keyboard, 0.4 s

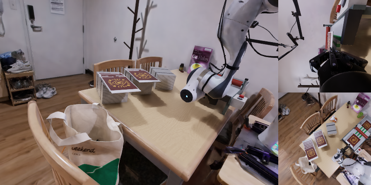R 518 281 874, 71 0 70, 2 100 -2, 4. Camera 439, 7 42 90, 99 -15 0

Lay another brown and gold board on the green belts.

> d7 f15 w8 x4
